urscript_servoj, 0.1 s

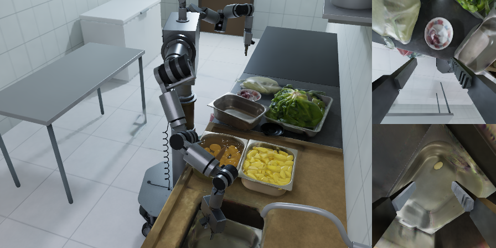R joints 118 -57 97 36 21 -78 -57, 218 -798 17, -11 -5 -99, -45 89 1, 56. L joints -142 -45 141 -110 -72 102 -54, 409 448 350, 0 -11 -99, 0 -99 11, 50. Torso joints 188. Base. Camera 209 -1727 1222, -8 82 -56, 100 10 0
servoj([2.0643, -0.9879, 1.6906, 0.6273, 0.3596, -1.3534, -0.9947]) # right
rq_move(71) # right
servoj([-2.4844, -0.7920, 2.4620, -1.9153, -1.2600, 1.7857, -0.9375]) # left
rq_move(92) # left
set_torso([0.188])
set_base([0.000, 0.000, 0.0000])

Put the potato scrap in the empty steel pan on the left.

servoj([2.0871, -1.0017, 1.6641, 0.5835, 0.3318, -1.3422, -0.9690]) # right
rq_move(73) # right
servoj([-2.4574, -0.7657, 2.4666, -1.8976, -1.2635, 1.7332, -0.8944]) # left
rq_move(91) # left
set_base([0.000, 0.000, 0.0003])
